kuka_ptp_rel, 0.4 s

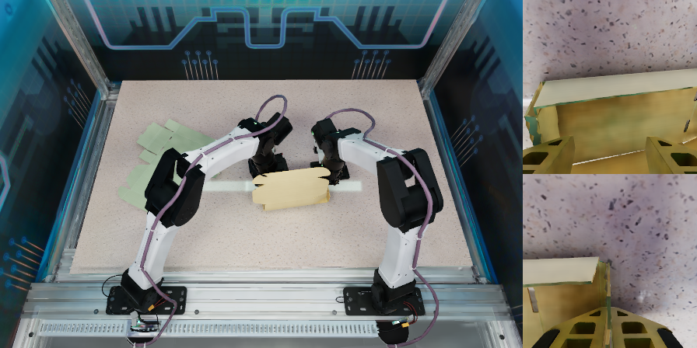R joints 20 111 73 -46 2 12, 344 -182 14, 9 1 -100, 15 -99 0, 0. L joints -41 127 104 -57 11 -51, 331 -26 53, 1 -24 -97, 16 -96 24, 47. Camera -167 7 946, 50 0 -86, 0 -100 0

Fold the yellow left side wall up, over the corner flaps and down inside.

R: GRIP(0.0)
L: PTP_REL {A1 0.13, A2 -0.28, A3 5.04, A4 -4.90, A5 0.10, A6 0.11}
L: GRIP(48.1)
